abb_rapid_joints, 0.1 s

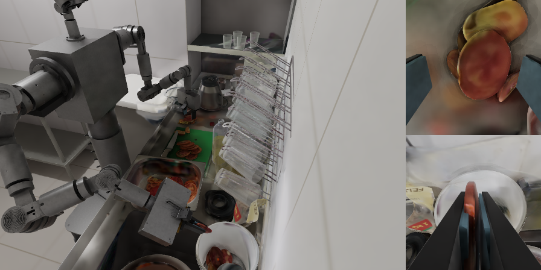R joints 141 -56 41 88 22 -56 -127, 619 -443 264, 85 7 -53, -3 -98 -18, 5. L joints -96 -97 104 -120 3 125 107, 312 380 54, 3 -6 -100, -87 49 -5, 72. Camera 726 -793 888, -21 75 -63, 96 27 0
T_ROB_R: MoveAbsJ [140.9,-56.4,41.3,88.2,21.6,-55.6,-127.0], vmax, fine, tool0;
T_ROB_R: g_MoveTo 5.1;
T_ROB_L: MoveAbsJ [-95.6,-96.9,104.3,-119.9,2.8,124.5,106.5], vmax, fine, tool0;
T_ROB_L: g_MoveTo 72.4;

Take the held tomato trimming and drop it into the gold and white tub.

T_ROB_R: g_MoveTo 0.0;
T_ROB_L: MoveAbsJ [-95.0,-96.8,104.4,-120.1,3.9,124.6,107.1], vmax, fine, tool0;
T_ROB_L: g_MoveTo 72.7;
